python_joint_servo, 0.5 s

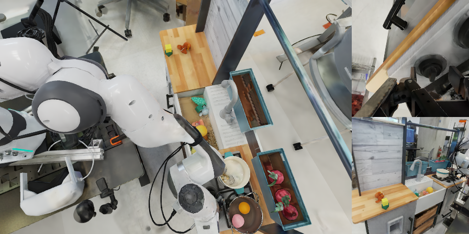R joints -7 82 -40 -77 81 160 -24, 552 -510 34, 22 -36 -91, 87 50 1, 49. Camera 450 -341 883, 11 30 -95, 93 -35 0
arm.servo_j([-0.115, 1.427, -0.701, -1.348, 1.421, 2.789, -0.420])
arm.gripper.move(0.049)

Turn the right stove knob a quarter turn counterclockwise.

arm.servo_j([-0.115, 1.428, -0.701, -1.348, 1.411, 2.789, -0.412])
arm.gripper.move(0.006)
